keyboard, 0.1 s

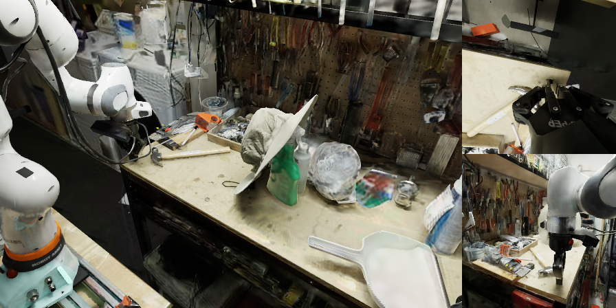R -351 670 932, 0 100 0, -90 0 44, 14. Camera 693, 0 58 82, 100 0 0

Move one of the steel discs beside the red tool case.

> f1 z21
